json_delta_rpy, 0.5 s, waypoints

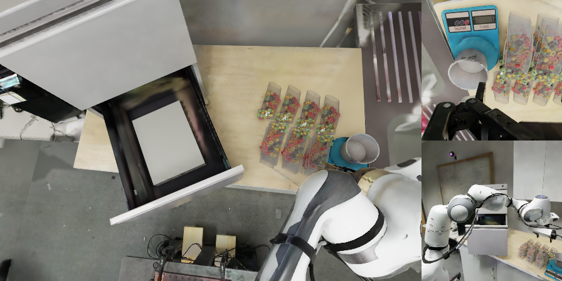R 517 -504 289, 32 -10 -94, 28 96 0, 88. Camera 438 -208 952, 24 12 -96, 3 -99 -11

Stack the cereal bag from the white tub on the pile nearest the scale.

{"done": true}
